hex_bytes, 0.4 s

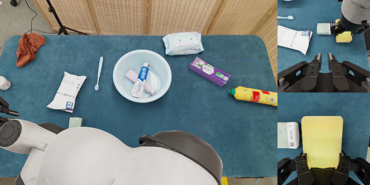R -314 799 72, 3 100 -2, 0 -2 -100, 57. L -444 646 161, 50 86 0, 0 1 -100, 15. Camera 826, 0 93 37, 100 0 0

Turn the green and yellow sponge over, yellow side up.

8028048087FC7F1813A7080B8058008067FB803D48
